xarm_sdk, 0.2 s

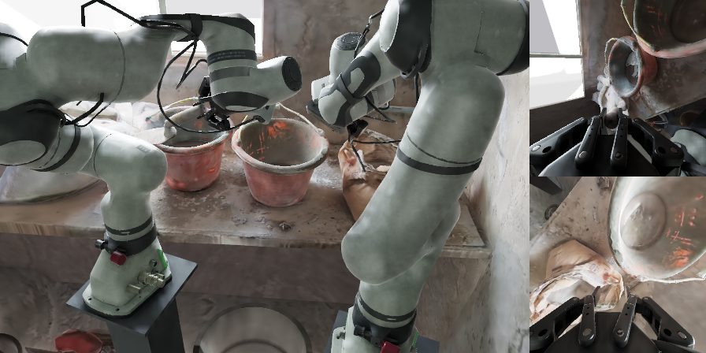R 511 -80 236, 43 8 -90, 33 91 24, 54. L 260 240 358, 31 80 -52, -29 -44 -85, 29. Camera -624 -311 849, 76 32 -56, 39 -92 0
right.set_servo_cartesian([510.7, -79.6, 236.3, 164.9, 21.5, 154.2])
right.set_gripper_position(522)
left.set_servo_cartesian([260.5, 240.0, 358.1, -121.2, 5.5, -24.4])
left.set_gripper_position(275)

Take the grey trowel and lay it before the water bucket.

right.set_servo_cartesian([510.5, -79.7, 236.4, 164.9, 21.4, 154.2])
right.set_gripper_position(525)
left.set_servo_cartesian([237.1, 232.0, 340.1, -117.6, 7.1, -26.0])
left.set_gripper_position(5)
